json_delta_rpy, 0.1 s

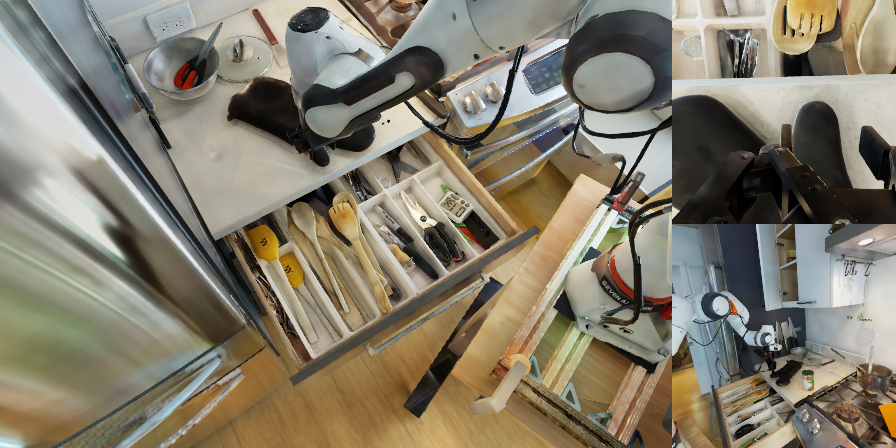R 647 108 66, -3 0 -100, 38 93 -1, 54. Camera 247 537 880, 28 -34 -90, -77 -63 0

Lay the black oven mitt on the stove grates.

{"arm": {"position": {"x": 0.6, "y": -0.5, "z": -5.5}, "rotation": {"roll": 0.0, "pitch": -0.3, "yaw": 0.3}}}
